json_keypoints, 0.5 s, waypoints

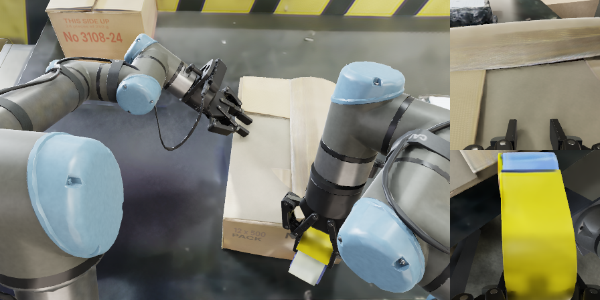R 218 -173 275, -33 3 -94, -52 -84 15, 56. L 576 -82 180, -21 -79 -57, -97 26 0, 36. Camera 3 0 855, 59 -4 -80, -2 -100 3
{"right": {"points": [257.0, -176.8, 388.5, 237.6, -141.1, 269.4, 198.2, -204.7, 280.8]}, "left": {"points": [601.2, 13.5, 248.0, 548.7, -74.5, 179.7, 602.4, -88.9, 179.6]}}

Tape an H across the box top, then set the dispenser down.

{"right": {"points": [296.3, -309.4, 390.2, 301.1, -272.3, 274.8, 265.4, -275.7, 277.8]}, "left": {"points": [601.1, 13.7, 248.2, 548.2, -74.2, 179.8, 602.4, -88.7, 179.7]}}
